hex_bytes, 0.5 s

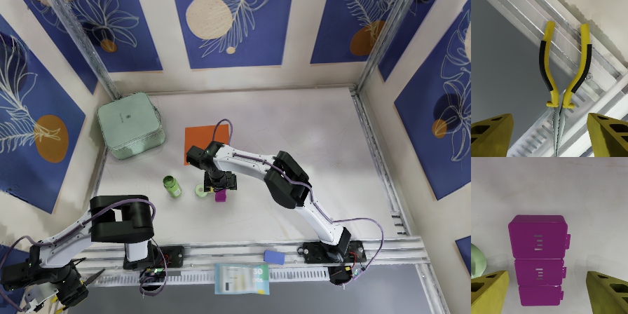R -89 904 394, 3 100 -2, 100 -3 4, 64. L -531 863 58, -20 96 -21, -70 1 72, 61. Camera 925, -3 86 51, 100 4 0

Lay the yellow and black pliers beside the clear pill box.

5579B97667ED80D48F4BD7278349B17D5873885591
